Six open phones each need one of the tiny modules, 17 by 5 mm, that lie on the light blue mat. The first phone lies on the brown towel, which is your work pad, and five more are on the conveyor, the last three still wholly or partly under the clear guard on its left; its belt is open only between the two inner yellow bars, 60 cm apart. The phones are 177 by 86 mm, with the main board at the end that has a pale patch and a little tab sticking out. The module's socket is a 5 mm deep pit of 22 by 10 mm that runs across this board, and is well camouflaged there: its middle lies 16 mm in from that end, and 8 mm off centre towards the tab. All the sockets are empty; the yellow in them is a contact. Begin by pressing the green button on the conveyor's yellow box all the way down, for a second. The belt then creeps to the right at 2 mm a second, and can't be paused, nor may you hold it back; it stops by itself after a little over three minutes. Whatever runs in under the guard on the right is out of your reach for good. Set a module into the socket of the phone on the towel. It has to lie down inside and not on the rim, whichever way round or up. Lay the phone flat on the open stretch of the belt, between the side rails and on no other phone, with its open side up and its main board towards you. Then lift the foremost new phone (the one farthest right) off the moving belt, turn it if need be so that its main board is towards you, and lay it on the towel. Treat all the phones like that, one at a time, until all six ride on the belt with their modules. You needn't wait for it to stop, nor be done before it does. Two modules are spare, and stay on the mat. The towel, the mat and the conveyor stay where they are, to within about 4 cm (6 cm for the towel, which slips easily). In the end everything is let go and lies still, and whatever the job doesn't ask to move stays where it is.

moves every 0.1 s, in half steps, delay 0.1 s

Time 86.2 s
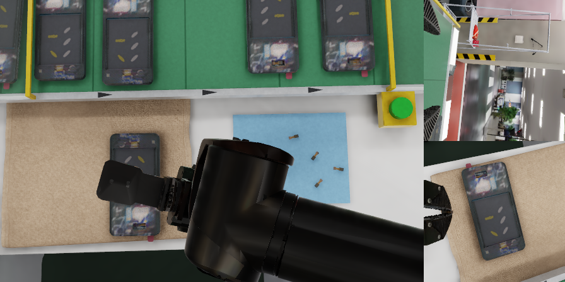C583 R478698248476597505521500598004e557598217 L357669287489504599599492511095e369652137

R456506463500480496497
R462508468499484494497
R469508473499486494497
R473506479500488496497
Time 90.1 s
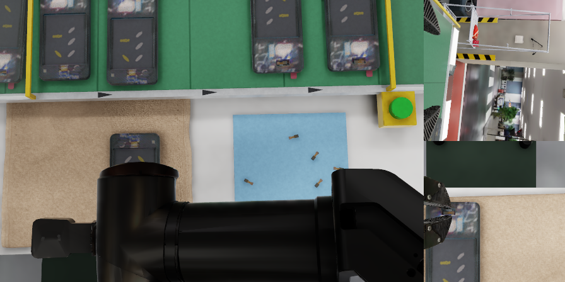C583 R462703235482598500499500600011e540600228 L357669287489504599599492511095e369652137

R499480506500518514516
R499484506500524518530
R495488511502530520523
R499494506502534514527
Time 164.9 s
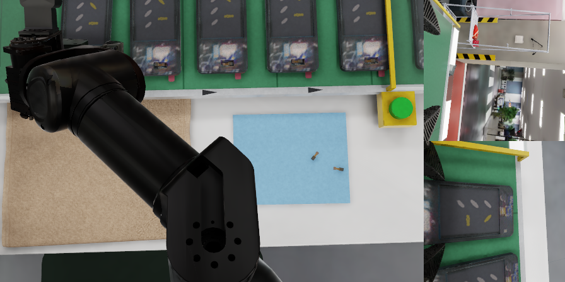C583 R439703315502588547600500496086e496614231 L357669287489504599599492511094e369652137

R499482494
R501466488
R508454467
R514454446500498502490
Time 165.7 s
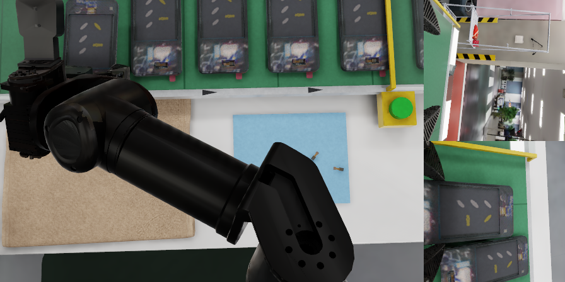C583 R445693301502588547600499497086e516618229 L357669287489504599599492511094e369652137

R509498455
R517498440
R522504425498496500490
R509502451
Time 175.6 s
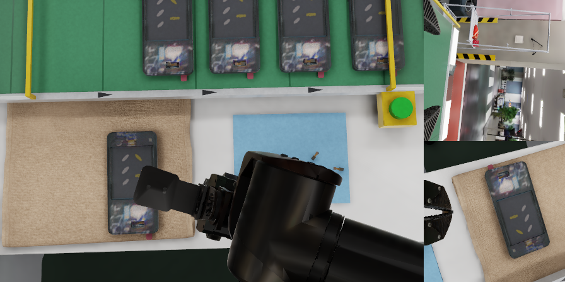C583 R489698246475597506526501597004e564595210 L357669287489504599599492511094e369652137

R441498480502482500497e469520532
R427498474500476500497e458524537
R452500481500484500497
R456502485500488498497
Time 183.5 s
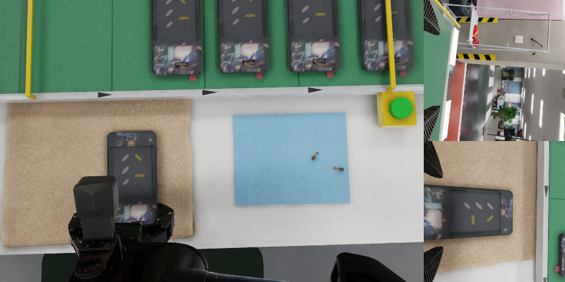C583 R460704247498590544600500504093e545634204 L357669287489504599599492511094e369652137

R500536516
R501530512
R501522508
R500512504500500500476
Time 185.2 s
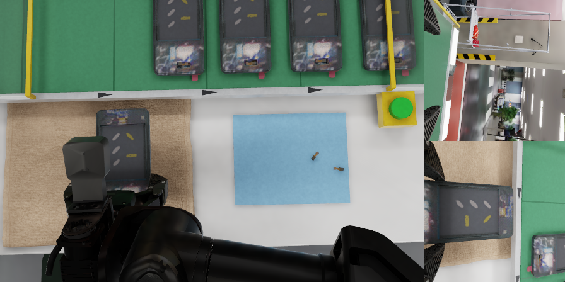C583 R459696259499590543600499503086e542628212 L357669287489504599599492511094e369652137

R492494569e482466540
R495494581
R498496553
R496498553
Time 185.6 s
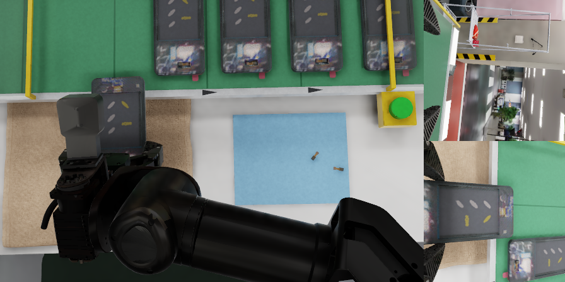C583 R457695271499590544600500503086e538623219 L357669287489504599599492511094e369652137

R491498563
R493494579
R498494555
R496496553
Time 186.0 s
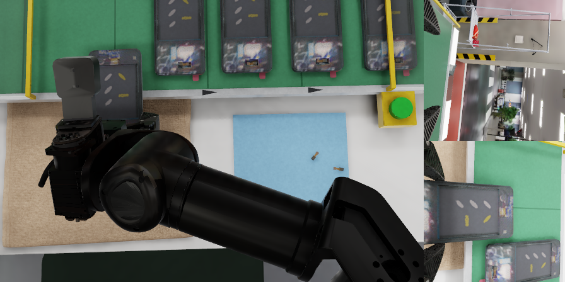C583 R455695283499590544600500504086e533620223 L357669287489504599599492511094e369652137

R491498563e469474528
R493494577e461470530
R500496554
R500500552500504500490
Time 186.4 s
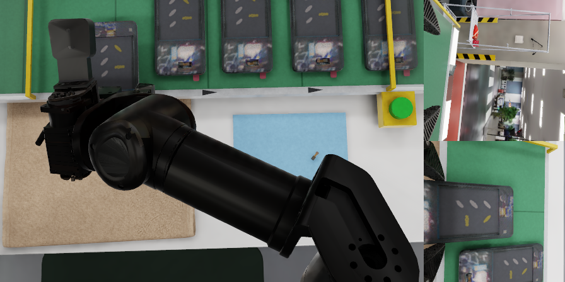C583 R454694295499590544600500503086e527616228 L357669287489504599599492511094e369652137

R493504563
R494500575
R500500550
R502506540
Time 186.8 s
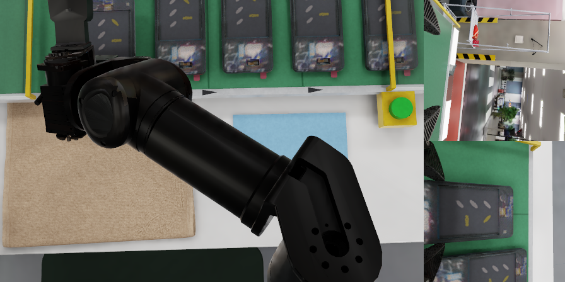C583 R452695306498590543600501503086e519613231 L357669287489504599599492511094e369652137

R500514538
R500512538
R502510534
R502504522
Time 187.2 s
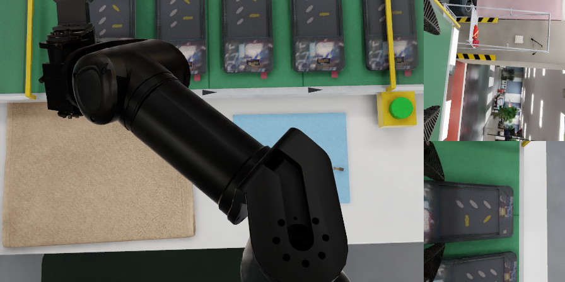C583 R451698313498590543600501502086e512612233 L357669287489504599599492511094e369652137

R502506514
R501510512
R499512510
R501512510
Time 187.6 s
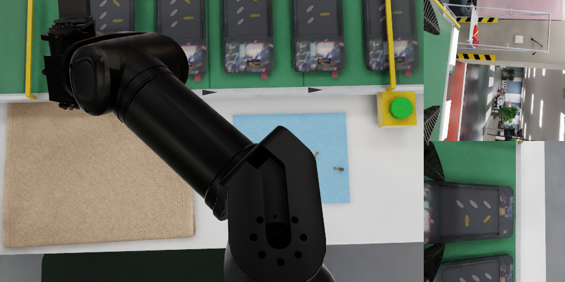C583 R451700315499590543600500502086e508611233 L357669287489504599599492511094e369652137

R501510508
R503510506
R502512504
R502508502500500500514
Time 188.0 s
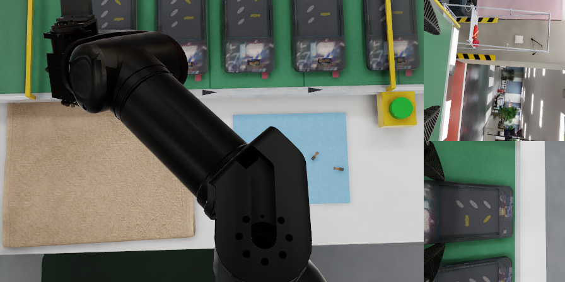C583 R451702317499590544600500502086e506612233 L357669287489504599599492511094e369652137

R500502500500500500509
R500500500500500500508
R500500502502500500505
hold
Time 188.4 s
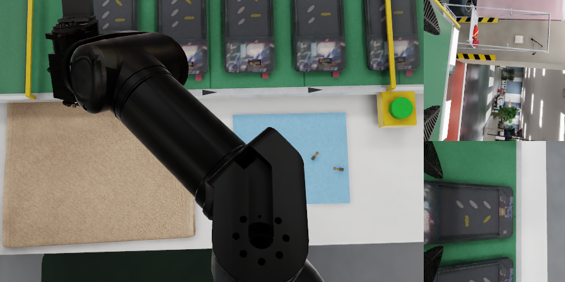C583 R451702317499590544600500502093e505612233 L357669287489504599599492511094e369652137

hold
R504500500
hold
hold
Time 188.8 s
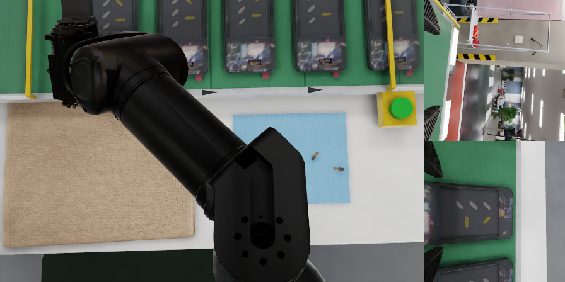C583 R451702317499590544600500502094e506612233 L357669287489504599599492511094e369652137

hold
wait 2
R501484492
R500466486
R495442476
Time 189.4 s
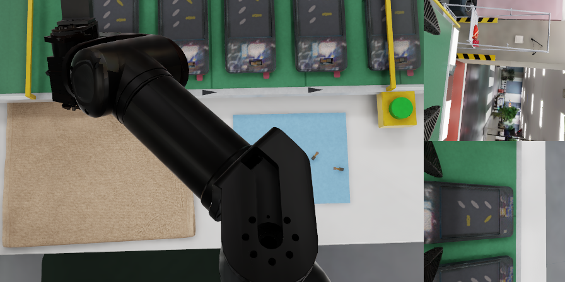C583 R452701315500590544600499502094e508612233 L357669287489504599599492511094e369652137

R493426473
R493418473
R493418473
R492432479
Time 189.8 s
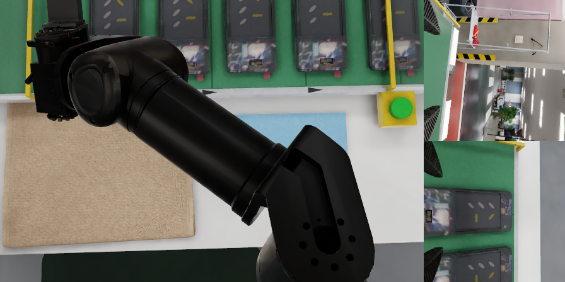C583 R452687309500590544600499502094e517609233 L357669287489504599599492511094e369652137

R492446485
R495472492
R498488498
hold
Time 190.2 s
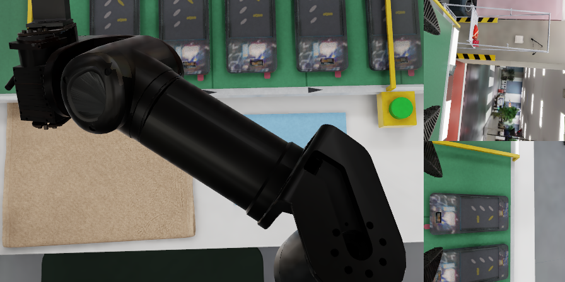C583 R451679307499590544600500502094e521607233 L357669287489504599599492511094e369652137

hold
hold
hold
hold
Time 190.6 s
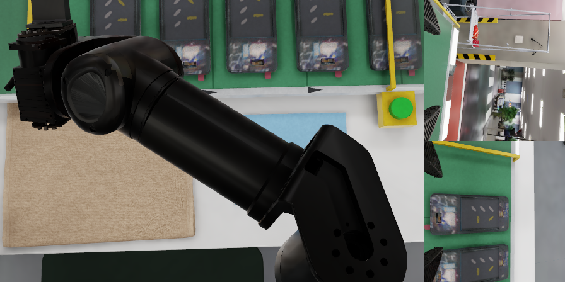C583 R451679307499590544600500502094e521607233 L357669287489504599599492511094e369652137

hold
hold
hold
hold
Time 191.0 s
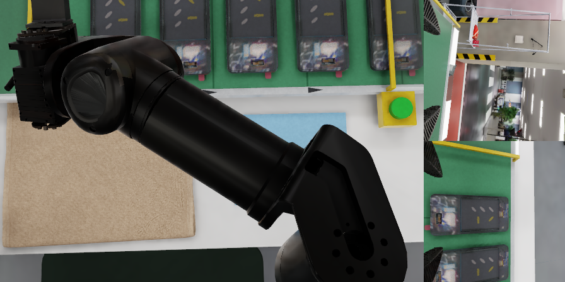C583 R451679307499590544600500502094e521607233 L357669287489504599599492511094e369652137

hold
hold
hold
hold
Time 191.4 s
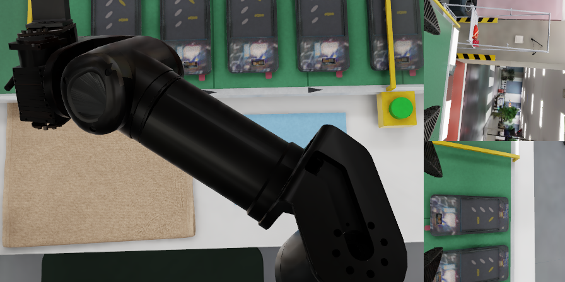C583 R451679307499590544600500502094e521607233 L357669287489504599599492511094e369652137

done
